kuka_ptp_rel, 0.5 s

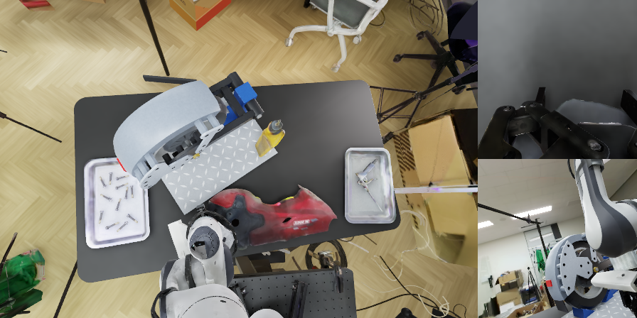R joints 31 27 -2 -151 25 179 82, 368 153 19, 0 -1 -100, 98 20 0, 87. Camera 461 135 904, 15 -15 -98, -13 -98 13

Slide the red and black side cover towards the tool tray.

PTP_REL {A1 -3.85, A2 -0.35, A3 1.02, A4 -1.26, A5 -0.23, A6 0.99, A7 -2.69}
